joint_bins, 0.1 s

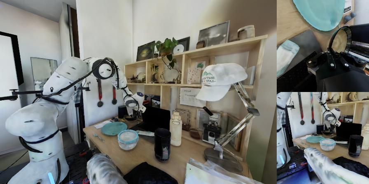R joints -15 33 26 -113 29 153 -3, 648 169 100, 15 47 -87, 26 83 50, 10. Camera 89 -570 505, 64 76 -12, 77 -64 0

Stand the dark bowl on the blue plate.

128 128 128 128 128 128 128 0
